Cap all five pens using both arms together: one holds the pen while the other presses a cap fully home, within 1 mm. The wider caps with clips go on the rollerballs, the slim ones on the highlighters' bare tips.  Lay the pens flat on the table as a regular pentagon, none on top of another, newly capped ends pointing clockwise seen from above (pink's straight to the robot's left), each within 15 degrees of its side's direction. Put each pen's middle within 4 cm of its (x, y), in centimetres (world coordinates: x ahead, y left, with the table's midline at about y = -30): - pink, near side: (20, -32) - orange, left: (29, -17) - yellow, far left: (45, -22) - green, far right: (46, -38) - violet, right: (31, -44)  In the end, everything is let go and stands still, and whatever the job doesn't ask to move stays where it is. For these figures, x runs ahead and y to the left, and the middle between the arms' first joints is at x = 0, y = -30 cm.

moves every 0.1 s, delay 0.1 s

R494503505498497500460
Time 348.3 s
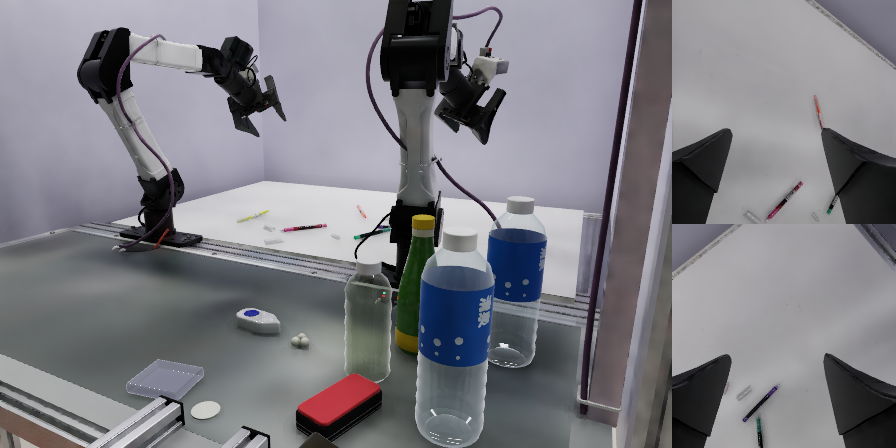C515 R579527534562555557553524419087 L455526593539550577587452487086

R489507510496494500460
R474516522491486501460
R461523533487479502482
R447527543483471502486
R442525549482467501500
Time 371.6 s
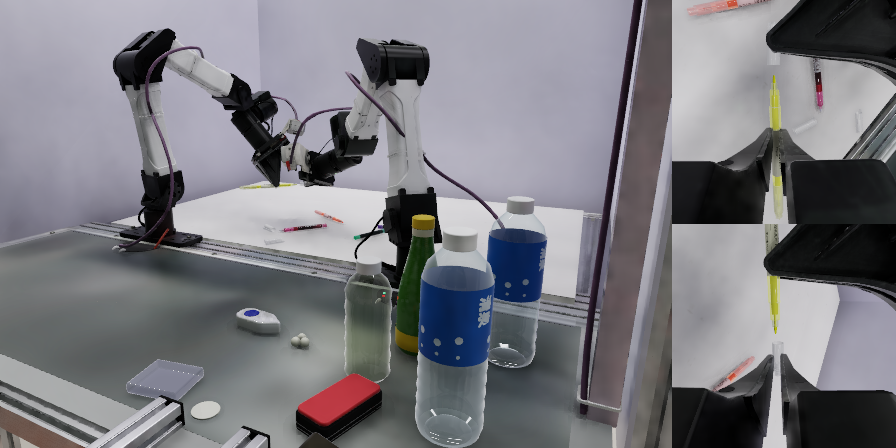C515 R479561566426543552486415551009 L464561563564576491528465411009

hold
R498501499
R497501499
R495500498
R493500498
R491500498
R490500498
R489500498
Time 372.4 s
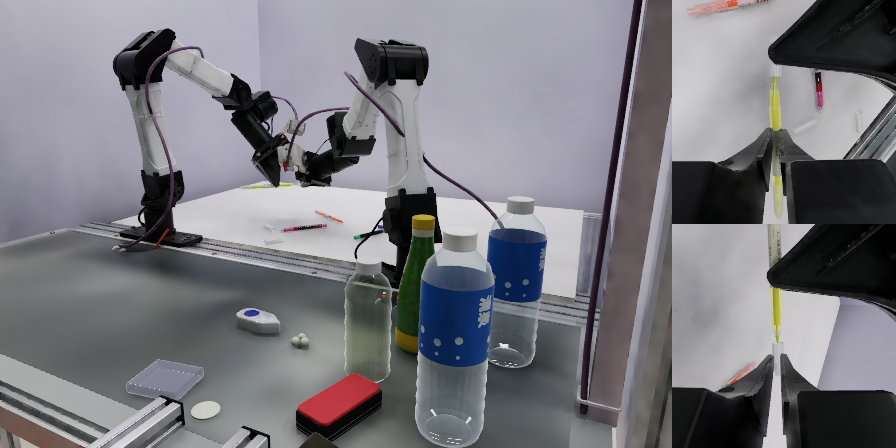C515 R476561565425543551485415551009 L464561563564576491528465411009

R489500498
R482499494500497502493 L505497503501500498492
R476498489500493503493 L509494506503501496492
R465495479499486506493 L518486512506502491492
R454493471499480508493 L527479517510503486492
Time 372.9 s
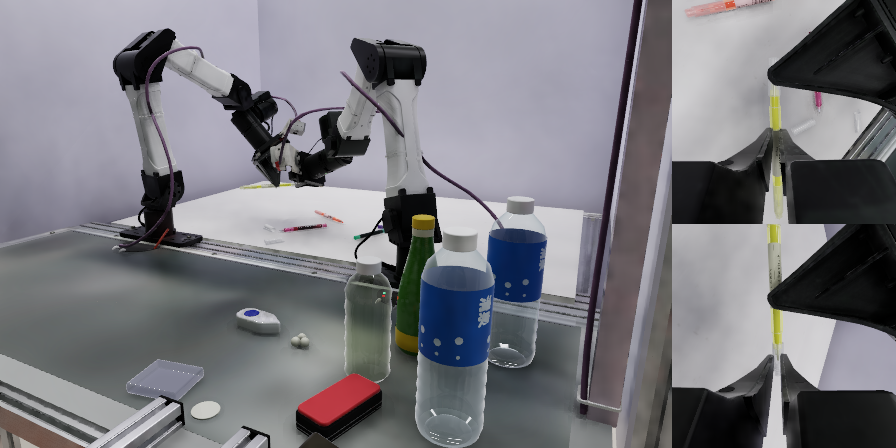C515 R472561564426544551485415551009 L464561563565576490528464411009

R451491467498478509493 L530476520512503484492
R445490461498475510493 L534472523513504482492
R448491463498476509493 L532473524513503483492
R449491464498476509493 L532473524513503483492
R449491464498476509493 L532473524513503483492
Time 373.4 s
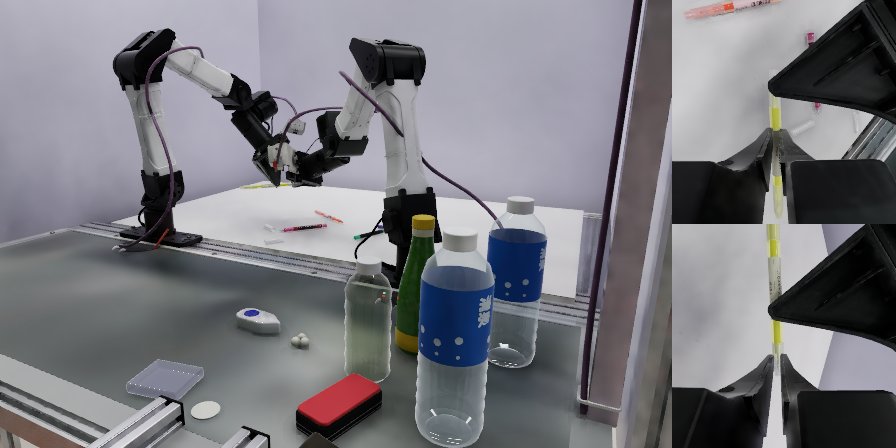C515 R471561563425543551486415551009 L464561563565575490527464411009

R449491464498476509493 L532473524513503483492
R464494476499484506493 L521482518509501489492
R479498489500492503493 L511492511505500495492
R490500497500497501493 L503497507503499499492
R499502503501502500493 L497502502500498502492
R498502502 L497502502
R498501502 L498502501
R497501501 L498502501
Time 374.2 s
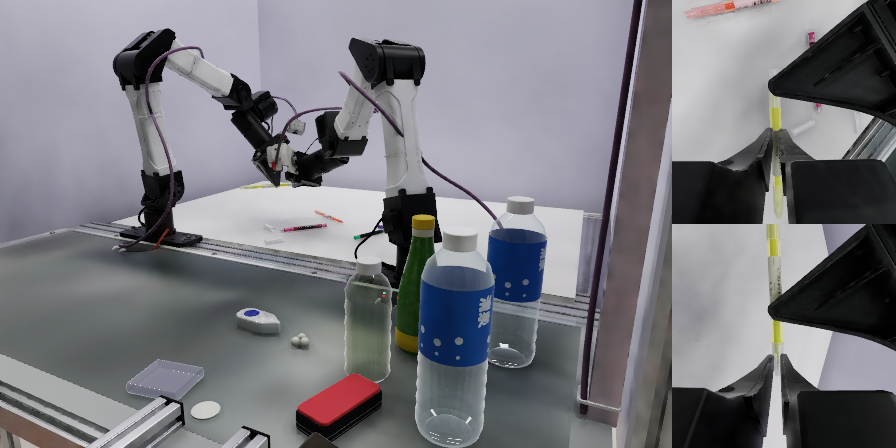C515 R471561564426543552486415551009 L464561563565575490527464411009

R497501501 L498502501
R498501502 L498502501
R497501501 L498502501
R497501501 L498501501
R498501501 L498501501
R498501501 L498501501
R498501501 L499501501
R498501501 L499501500
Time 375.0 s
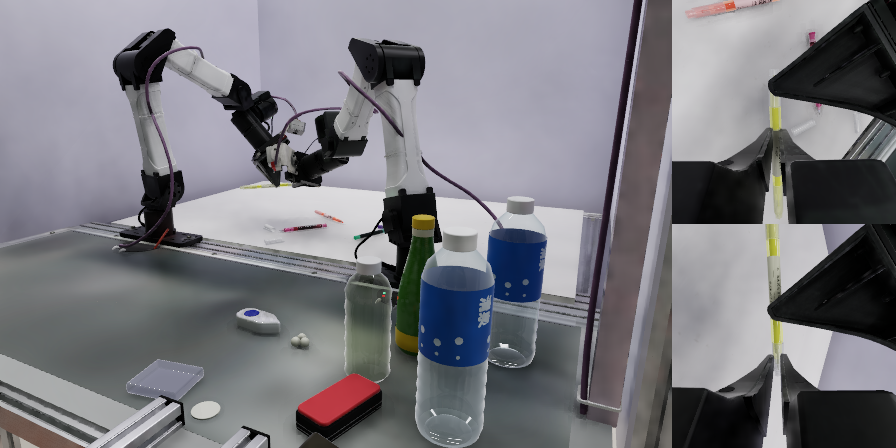C515 R471561564426543552486415551009 L464561563565576490528465411009

hold
hold
hold
hold
R499500500499499500525
R499500500499499500525
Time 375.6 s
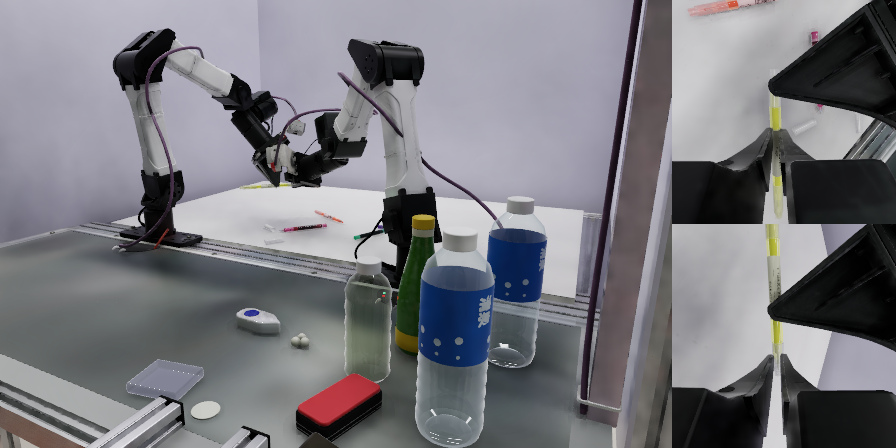C515 R471561564426543552487415550009 L464561563564576491529465411009

R499500500499499500521
L501499498
R502502501 L501499497
R502501501 L502499497
R502501501 L502499497
R505500499 L502499497
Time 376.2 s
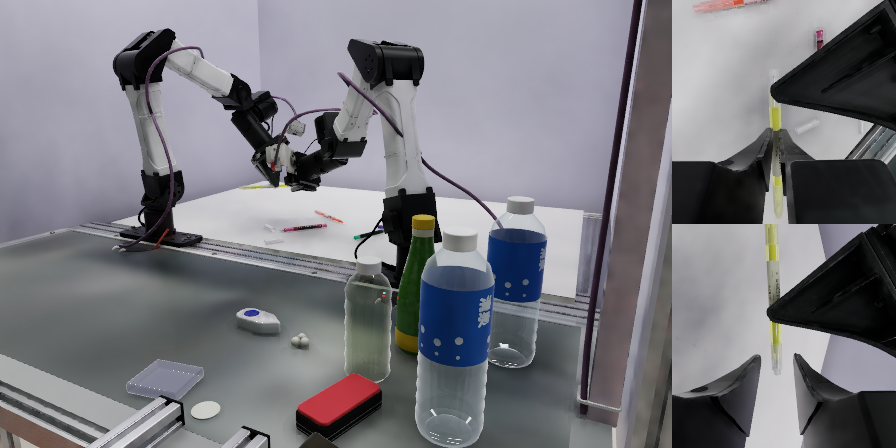C515 R470561564425542551486415550032 L463561564563577493530466411009

R508498497 L501499497
R523503487493501496500 L504499501502502500492
R537507476486502494500 L507499506505503502492
R558511468474505490500 L520498519511505504492
R573515462464508488500 L532497532517506505492
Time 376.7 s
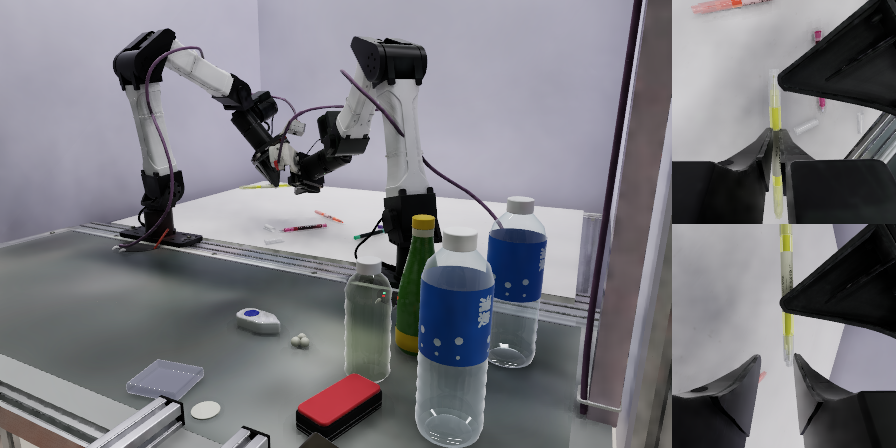C515 R477562561428549548485421559032 L464562564563577492530467410009

R580518467456510487500 L551497545520508505492
R580515475452511488500 L562498552521508503492
R578511479449511491500 L570501559520506502492
R577518475445511494500 L572503561519505501492
R574525473443511497500 L569505559518504501492
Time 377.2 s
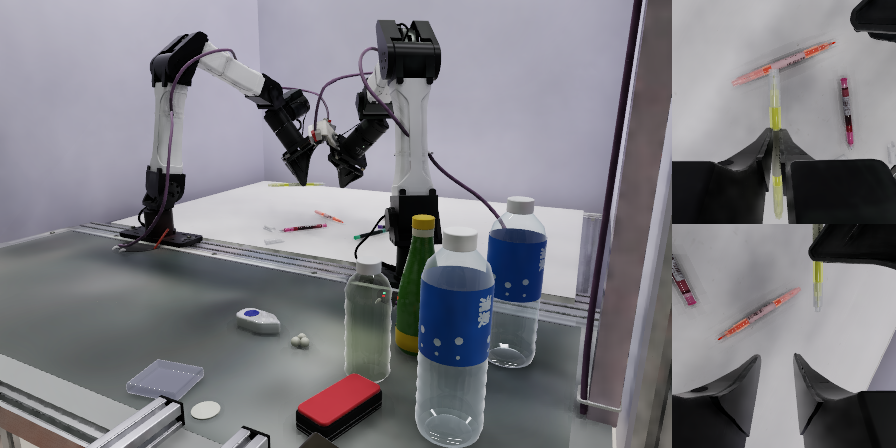C515 R508560564443575533493455589032 L486564580558581498521482404009

R570524473445510501500 L566505557517503501492
R558524486459508503500 L554510547515503500492
R547525496472506504500 L544516538514502500492
R526530490481502504500 L525525523510501501492
R511531487486500504500 L517528516509501500492
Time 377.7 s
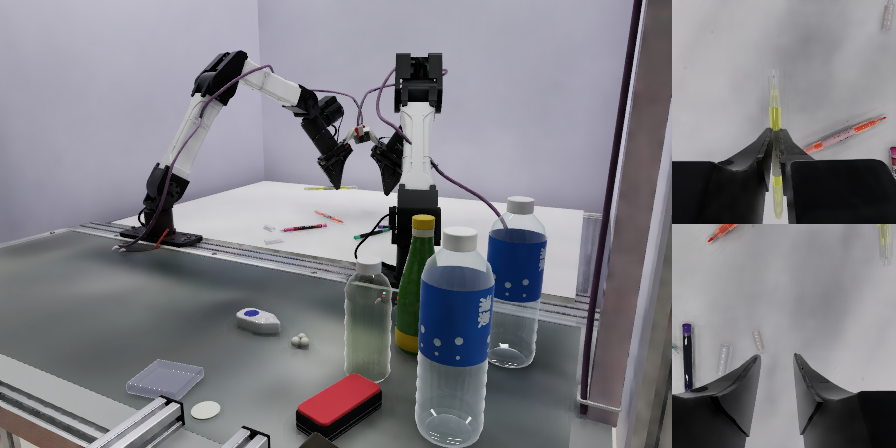C515 R535570571447584511509493599032 L504571595557582504518493402009

R499526482490498504500 L511526512508501499492
R496519484493498503500 L508526509507500499492
R497514486494498503500 L505525506505500500492
R497511487495498503500 L505524506505500501492
R497508488496498503500 L505518506505500500492
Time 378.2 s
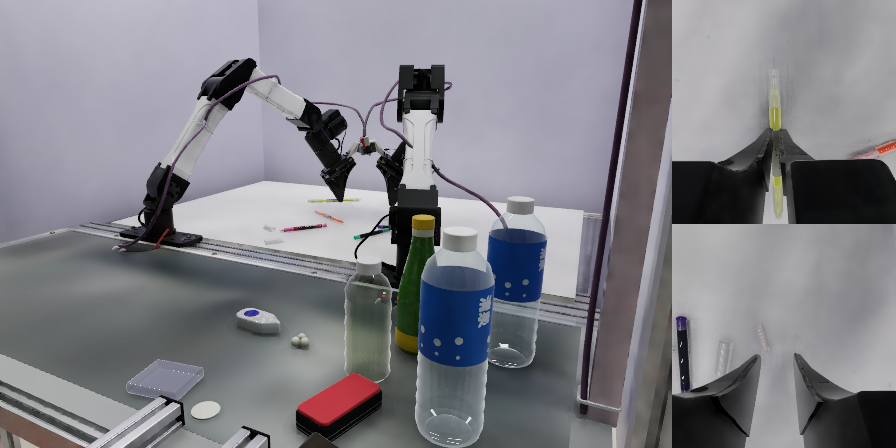C515 R535575569446584506509498600032 L505579596558582505517494402009

R497508488496498503500 L505513506505500500492
R497509488496498503500 L504509505505500500492
R497508488495498503500 L504507505505500501492
R498507489496498502500 L504507504504500501492
R498504492497499502500 L503507504504500501492
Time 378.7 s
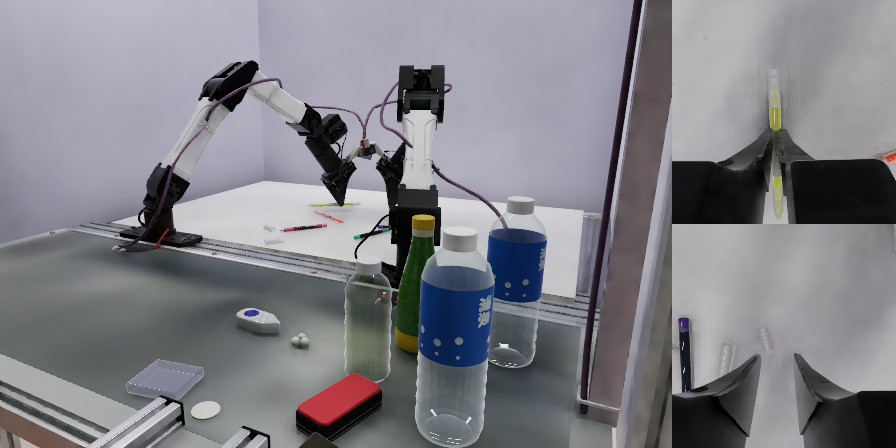C515 R534576568445583504507500600032 L506581596558581506517495402009

R499503493497500501500 L503507504504500501492
R499501495 L503506503504500501492
R500500497 L502504502503500501492
L501502501
hold
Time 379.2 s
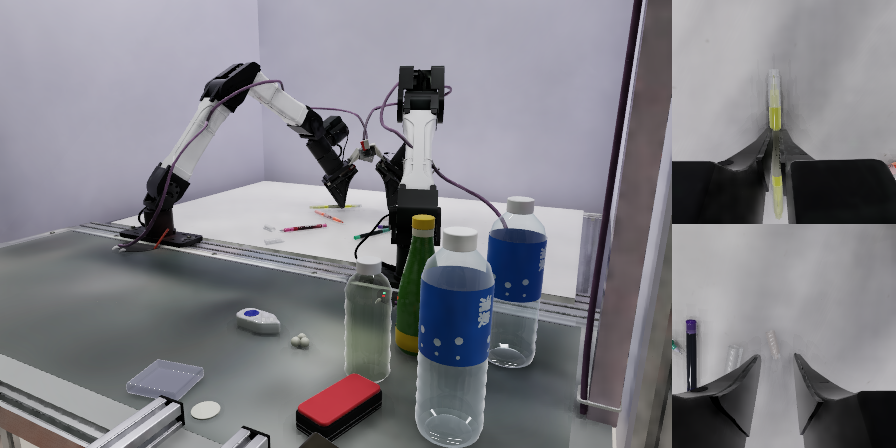C515 R534577566444583502507502600032 L507582597558581509517499401009

hold
hold
hold
hold
L499500500499500500538
L500499500499500500538
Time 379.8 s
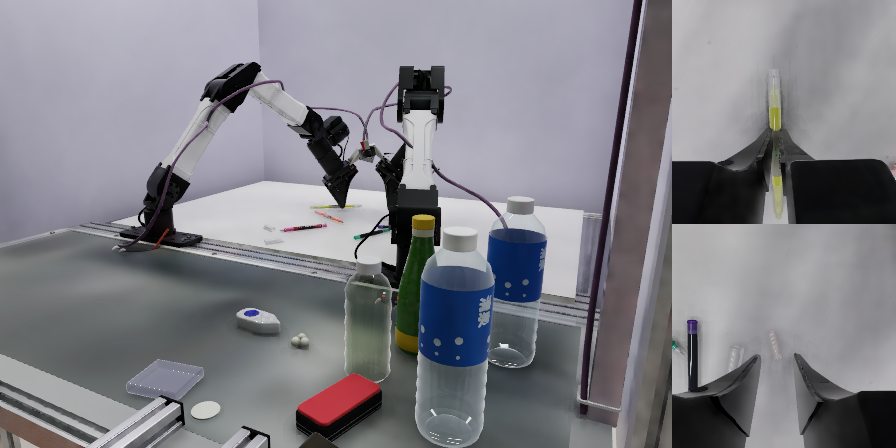C515 R534577566444583502507502600032 L507582597557581510517500401012

L500498500499500500533
L500497500
L500493500
L500489500
L499478499
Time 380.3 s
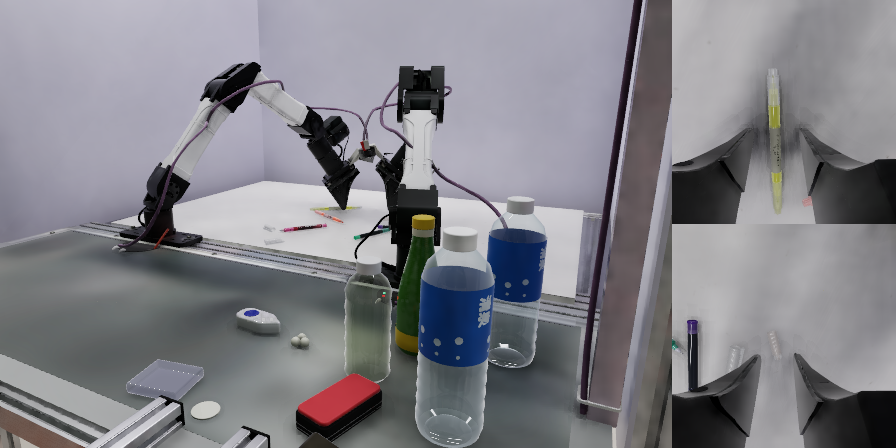C515 R534577566444583502507502600032 L507582597557581510517500401045

L499466499499500501500
L493453490496506504484
L487442480494512506484
L480440464492528507488
L475441448490541506500
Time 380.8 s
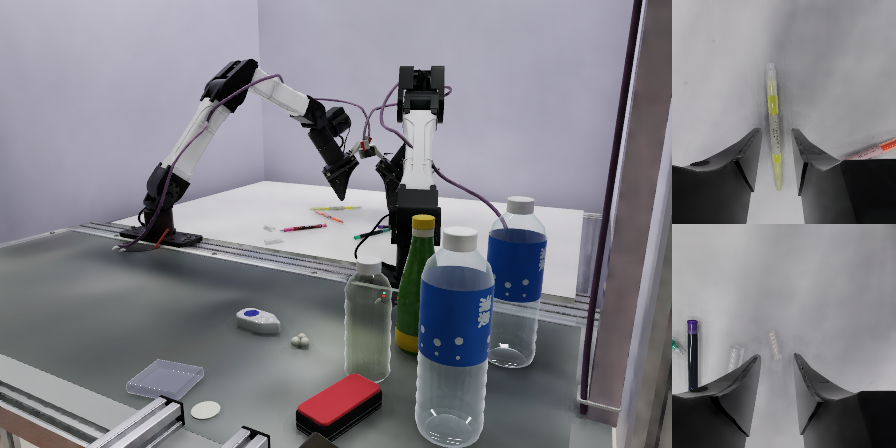C515 R534577566444583502507502600032 L505573595553585503510497401030

L478446441491553500500
L483453439492560494500
L487473438492562487500
L490489439492563481500
L487512443490554482500
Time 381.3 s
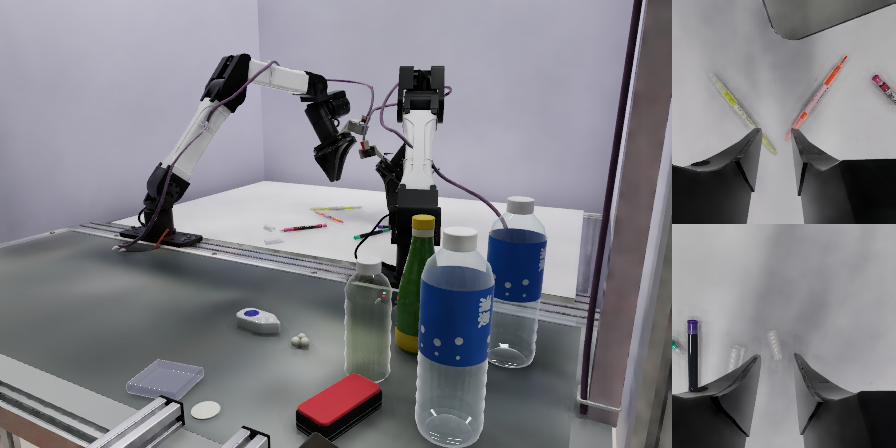C515 R534577566444583502507502600032 L502561581547582467448496415030

L484527447489546485500
L486534457489533489500
L493532469491522491500
L498524478493513493500
L499518483493507495500
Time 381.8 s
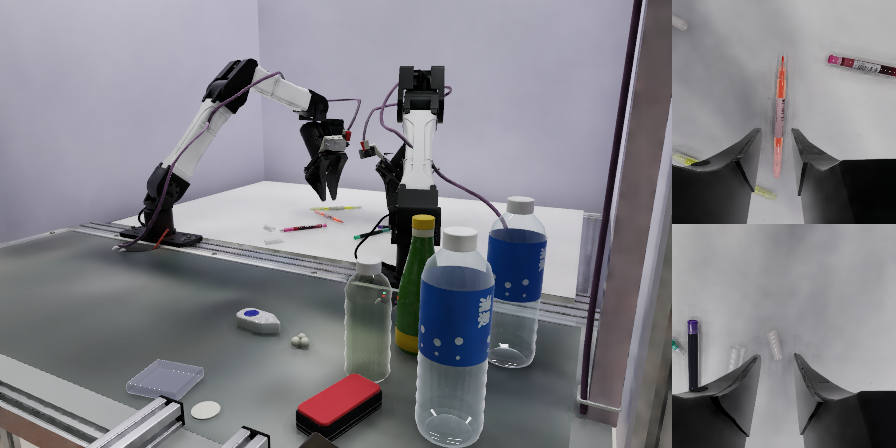C515 R534577566444583502507502600032 L497573570538574445419497441030

L502507487494504496500
L503500488494502497500
L502497489494501498500
L501496488494501499500
L500496488494501500500
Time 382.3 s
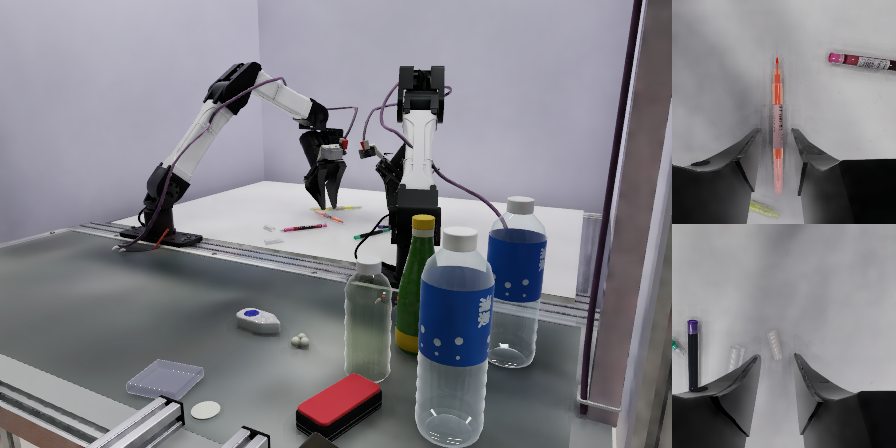C515 R534577566444583502507502600032 L498577569538573444417501445030

L499496487493501500500
L499496489494500500500
L498497491495500501500
L497498494497500502500
L496499496
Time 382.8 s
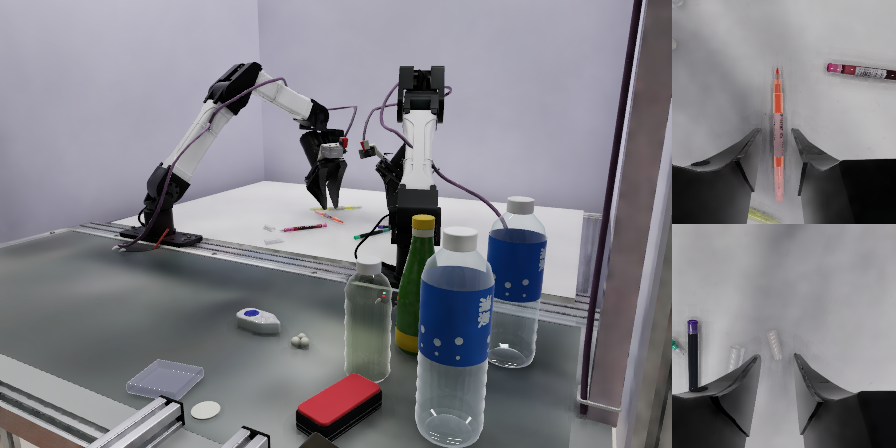C515 R534577566444583502507502600032 L499576567539570441416500445030

L497499498
hold
hold
hold
L501500502
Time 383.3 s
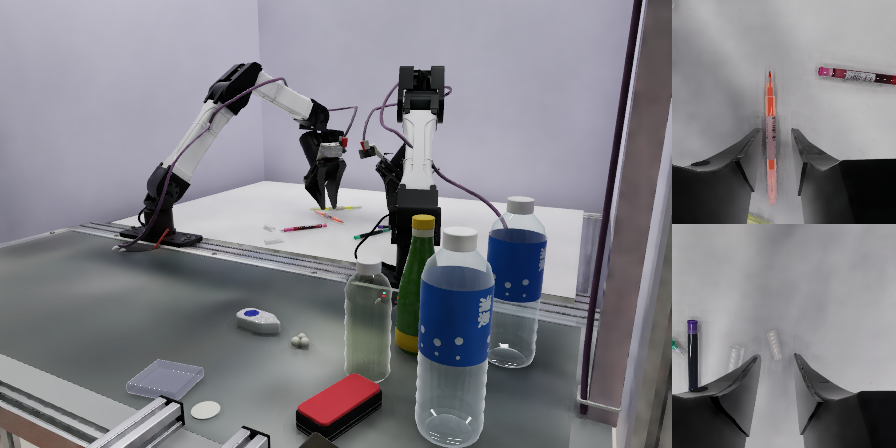C515 R534577566444583502507502600032 L498576566538570439416497445030

L501500502
L501500502
L501500502
hold
L501500502
hold
R501503500 L503504502
R501507500 L505509502
R502515498 L506516502
R502520497 L507520502
R503520498 L505520503
R504517501501499499500 L502519503
R504512503 L499516502
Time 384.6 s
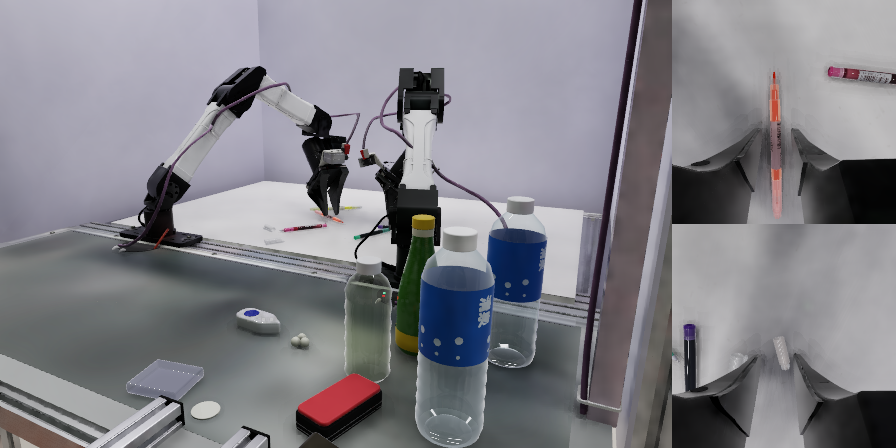C515 R533583564444583500507504600032 L499581566538570439416498446030

R503511503 L498514501501500501500
R502510500 L498510501
R502508500 L498508501
R502507500 L498507501
R502508500 L498506501
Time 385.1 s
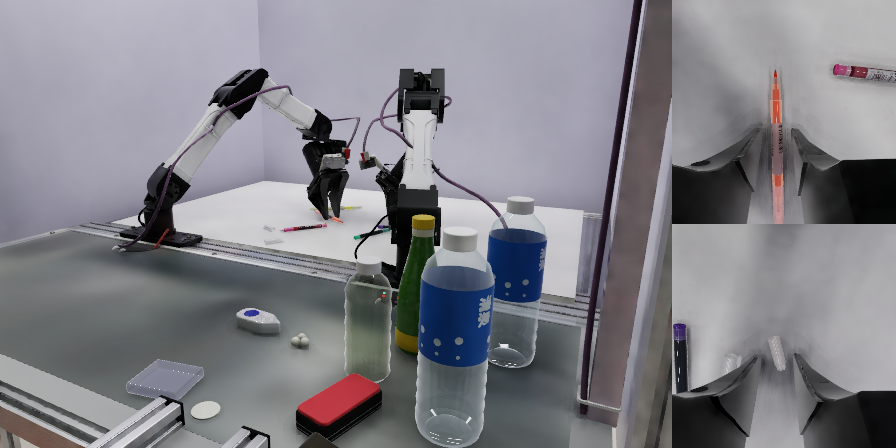C515 R534584565444583502507503600032 L500583566538570439416498446030

R502508499 L498506501
R502507499 L497506500
R502507499 L497506500
R502507499 L497506500
R501507499 L496505500
R501507498 L496506500
R501506498 L496506500
R501506498 L496506500
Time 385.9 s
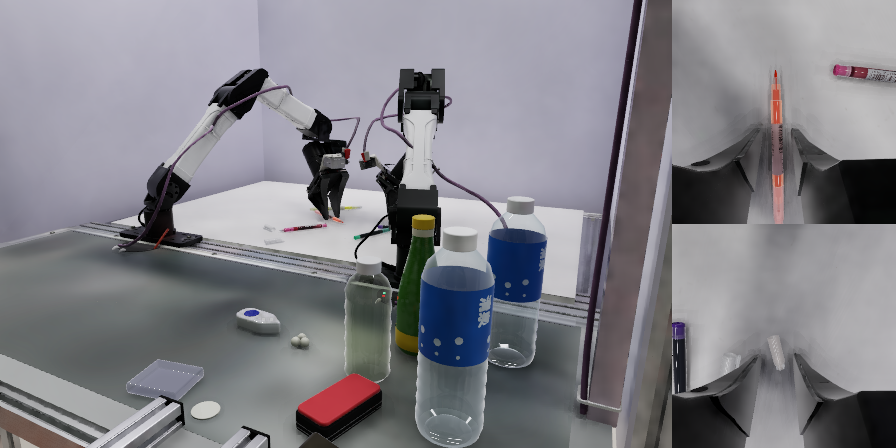C515 R534584565444583502506502600032 L500583566538570439416498446030

R501506498 L496506500
R500506498 L496506500
R501506498 L496506500
R501506498 L496506500
R501506498 L496506500
R500506498 L496506500
R501506498 L496506500
R501505498498500499468 L496505500501500502470
R501505498498500499468 L497505500501500502470
R501504498497500499480 L496504500501500502481
R500503497497500499492 L496503500501500503492
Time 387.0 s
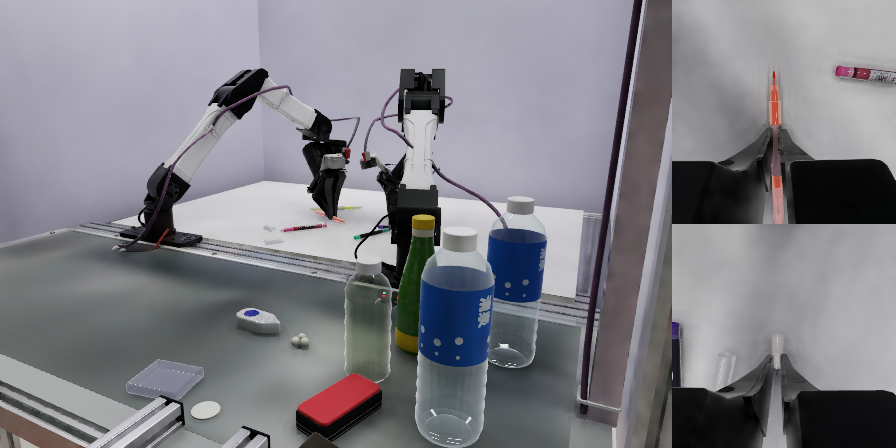C515 R534584566443582503506500600009 L500583566539569439416499446008

R500500497497500499492 L497500500501500502492
R500497497498500499492 L498497500500500502492
R500485498 L498485500
R500474498499500500492 L499473501
R498458502505500499492 L497452501500495502492
R495443506511499499492 L496432501499489503492
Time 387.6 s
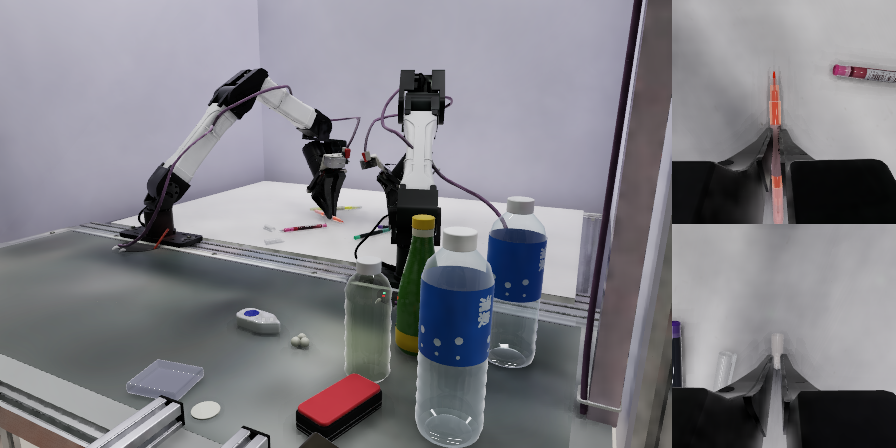C515 R535584565444583501506503600009 L500581566537570439416497445008

R485424526534497498492 L492414500498476505492
R476406544556495497492 L490397502498464506492
R463395542572492499492 L490395507497452502492
R449388544582488500492 L488407510495445500492
R440400533579486504492 L485442511488440498492
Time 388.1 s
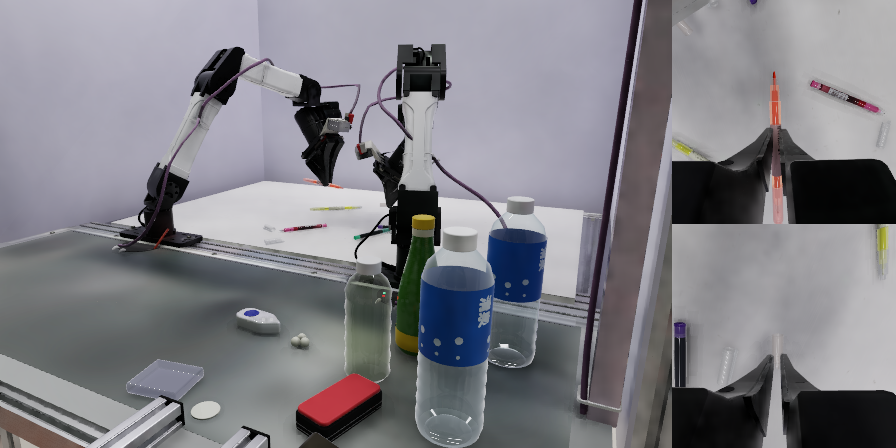C515 R530571566448579532501463593009 L495555565552572454443489419008

R437410523573484506492 L487468516485437495492
R440430513557486508492 L485492512483443496492
R443441505543488508492 L487499509483450497492
R453443508530491508492 L497493509489464495492
R462446508521494507492 L503488510493474495492
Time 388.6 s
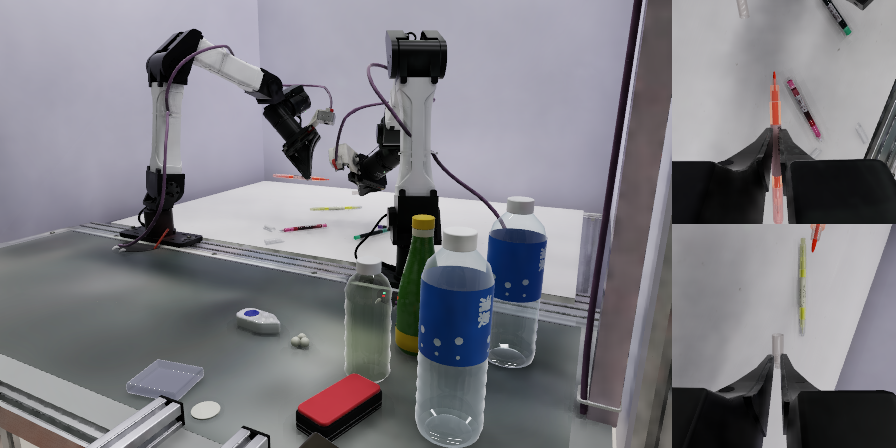C515 R511567564440556557490424564009 L483558562567571477503466406009

R475446509517496506492 L509481512499484494492
R483450508514498506492 L509478513502491493492
R489454506512498505492 L508478512504495493492
R490457505511499505492 L506478511505497493492
R490457504510498504492 L506478511506497493492
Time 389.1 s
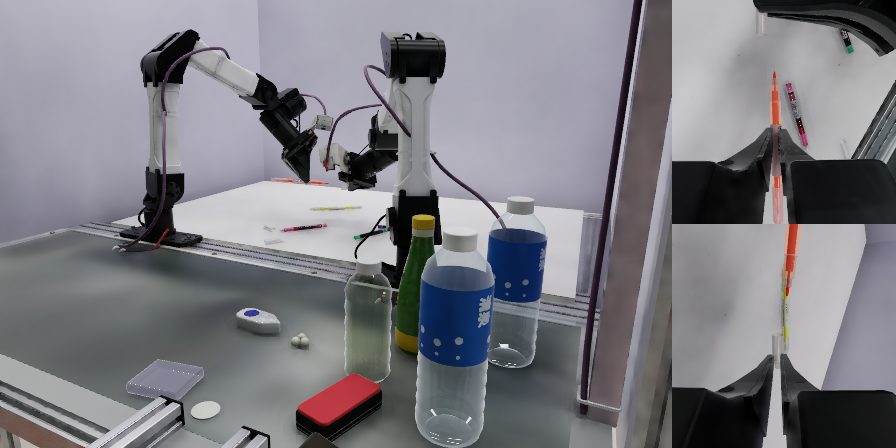C515 R507564566438552559491420560009 L483558562568571481515461409008

R490458504510498504492 L506479511506498493492
R491460504510498504492 L505480510506498493492
R492469504508498503492 L504484508504499494492
R495481504505498503492 L504490505503500496492
R496492503 L503496502
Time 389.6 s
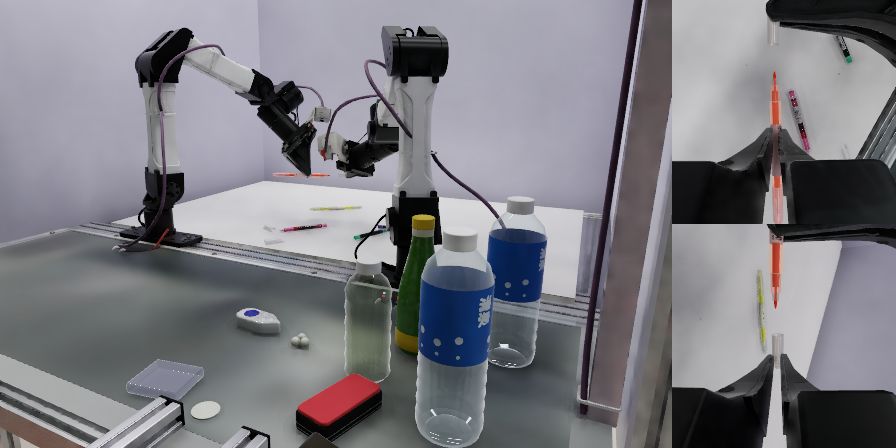C515 R505554566436545563493415553009 L484554565573567486515465408008

R498496502 L502498500
R499497502 L502499500
R500498503 L502499500
R500499502 L502499500
L502499500
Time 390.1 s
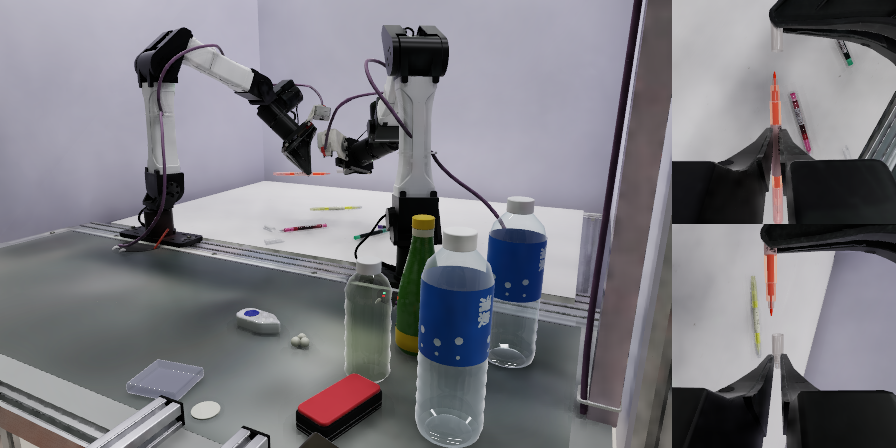C515 R505553567435543562493415552009 L485553565573567486514465407008

R501503501
R501503500
R501503500
R501503500
R501503500 L500502499
R501503500 L500502499
R501503500 L500502499
R500503500 L500502499
R498504500499501500492
R496505499
R494506499499502501492
R494505499
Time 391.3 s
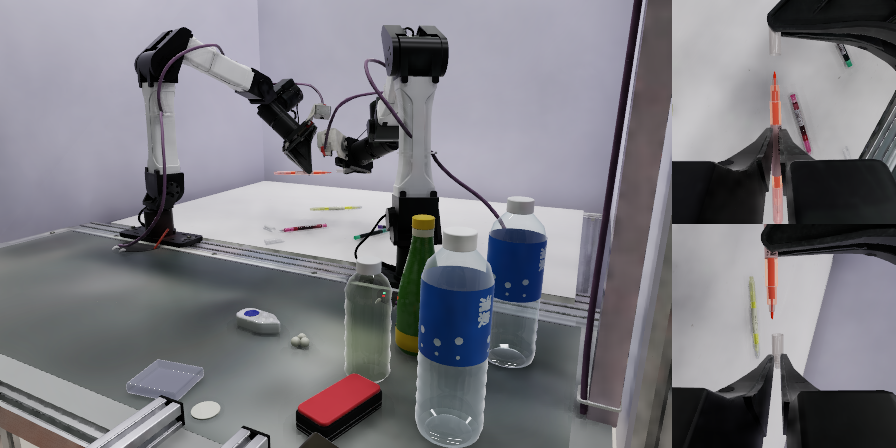C515 R504552567434542562493414551009 L485553565573567486514465407008

R496506499499503501492
R499508498498503500492
R501509497498503500492
R501510496497502500492
R501510496497502499492
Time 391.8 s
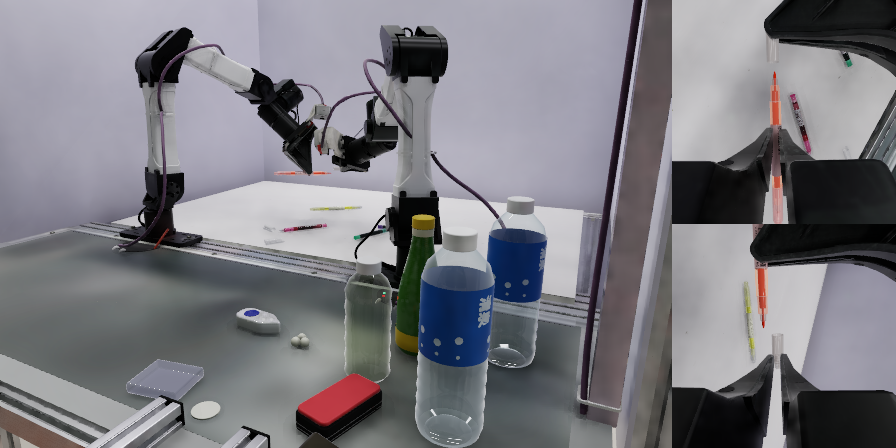C515 R503551568434541563495414550009 L485553565573567486514465407008

R500511496497501499492
R500510496
R501508497
R501504498
hold
